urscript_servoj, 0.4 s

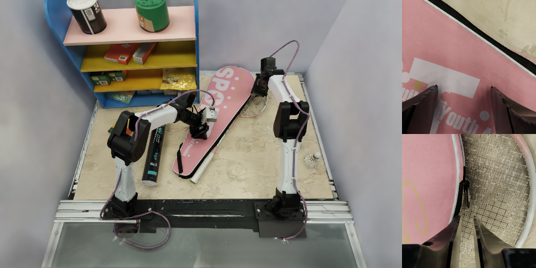R joints 3 142 126 -43 0 20, 576 -263 46, 50 3 -86, -27 -95 -19, 13. L joints -31 117 80 -23 42 47, 350 -8 53, -2 -76 -65, -100 -1 3, 60. Camera -166 10 954, 49 0 -87, 1 -100 0
servoj([0.0469, 2.4805, 2.2037, -0.7555, 0.0072, 0.3532]) # right
rq_move(217) # right
servoj([-0.5429, 2.0480, 1.3949, -0.3965, 0.7243, 0.8221]) # left
rq_move(78) # left

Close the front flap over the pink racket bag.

servoj([0.0420, 2.5760, 2.3439, -0.8450, 0.0086, 0.3553]) # right
servoj([-0.5589, 2.0489, 1.3884, -0.4086, 0.7198, 0.8274]) # left
rq_move(76) # left
